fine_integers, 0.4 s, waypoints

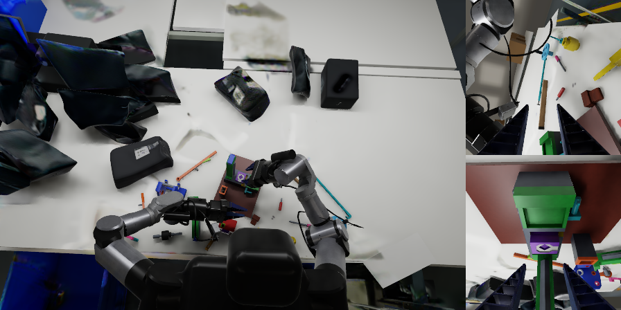R 445 -13 110, 15 48 -87, -95 30 -1, 51. L 278 -9 130, -5 -98 -19, -34 19 -92, 41. Camera 55 48 1298, 38 0 -93, 4 -100 2
44462,-1283,11025,-15944,21615,4194,5117,27827,-886,12975,3456,-22092,18127,4056

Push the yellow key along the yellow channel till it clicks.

44457,-1344,11053,-15912,21593,4207,5047,26218,-2972,11555,-416,-23832,13930,3974
